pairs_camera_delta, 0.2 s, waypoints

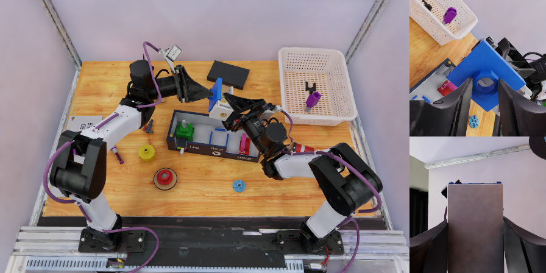R 59 -105 878, -53 -81 25, -35 47 81, 56. L 7 -135 868, 96 -23 13, 19 27 -94, 32. Camera 974, 0 -50 -87

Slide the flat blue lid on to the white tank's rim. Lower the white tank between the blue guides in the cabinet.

R: position x=+1 y=+1 z=+0 rotation rx=+0.0 ry=-0.2 rz=-0.4 grip=-40 | L: position x=+1 y=+6 z=-3 rotation rx=+0.5 ry=+1.0 rz=+1.7 grip=-32
